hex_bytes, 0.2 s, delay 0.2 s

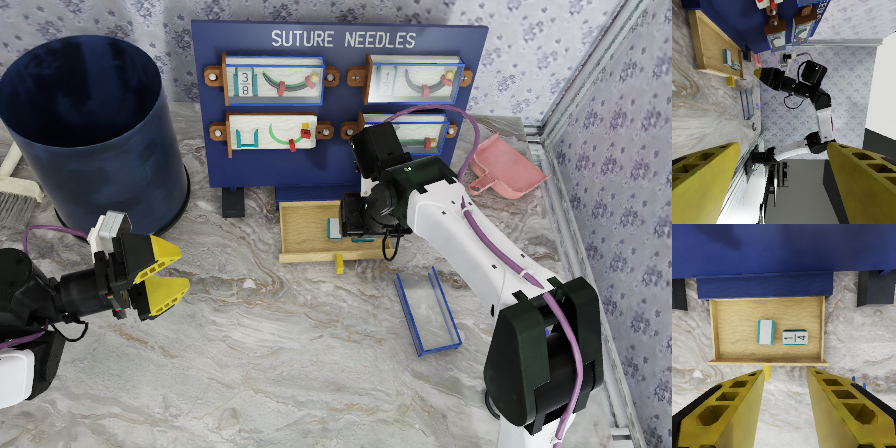R 128 737 445, -8 94 33, 99 4 11, 40. L -140 643 302, 95 0 33, 0 -100 1, 85. Camera 841, 9 85 51, 99 -11 0

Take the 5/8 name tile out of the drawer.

87D77F8577E77D182F949800800800800800800157
